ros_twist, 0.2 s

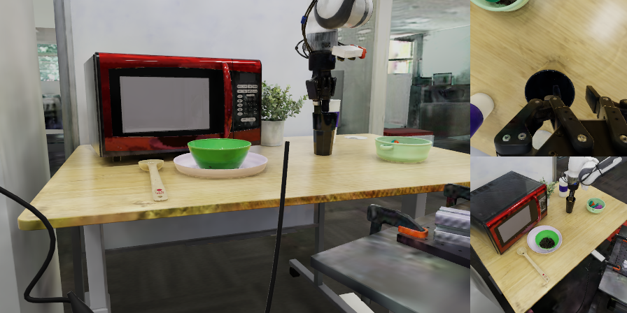R 589 -141 145, 0 -8 -100, -25 97 -8, 42. Camera -178 673 219, 82 -54 -20, -55 -84 0

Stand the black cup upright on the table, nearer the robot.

twist: {linear: {x: 0.002, y: 0.003, z: -0.032}, angular: {x: 0.00, y: 0.00, z: 0.00}}
gripper: {position: 0.042}
